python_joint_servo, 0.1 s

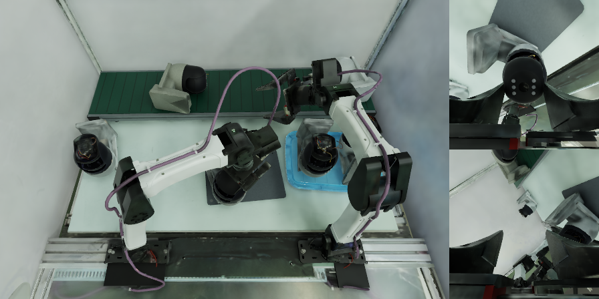R joints 8 97 88 -37 -44 75, 389 -98 276, 39 77 -51, -52 -28 -81, 86. L joints -64 108 106 -77 -14 -16, 187 -4 183, 31 -7 -95, -69 -70 -17, 73. Camera -175 8 951, 51 2 -86, 1 -100 -2
right.servo_j([0.147, 1.698, 1.542, -0.640, -0.776, 1.301])
right.gripper.move(0.086)
left.servo_j([-1.116, 1.880, 1.845, -1.336, -0.244, -0.285])
left.gripper.move(0.073)

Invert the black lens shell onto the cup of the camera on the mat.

right.gripper.move(0.087)
left.servo_j([-1.116, 1.880, 1.845, -1.336, -0.244, -0.288])
left.gripper.move(0.038)
